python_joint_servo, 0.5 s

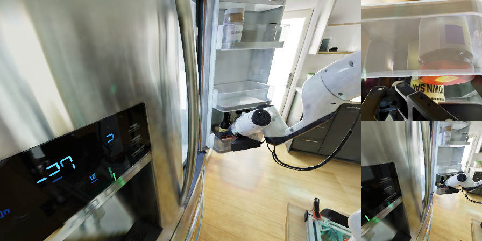R joints -46 0 11 -133 -96 174 102, 532 -309 134, 52 -52 -68, 70 71 -1, 79. Camera 322 455 607, 52 -74 -43, -82 -57 -3
arm.servo_j([-0.805, 0.006, 0.187, -2.329, -1.669, 3.031, 1.772])
arm.gripper.move(0.079)

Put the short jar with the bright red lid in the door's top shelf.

arm.servo_j([-0.805, 0.006, 0.192, -2.329, -1.665, 3.026, 1.771])
arm.gripper.move(0.037)
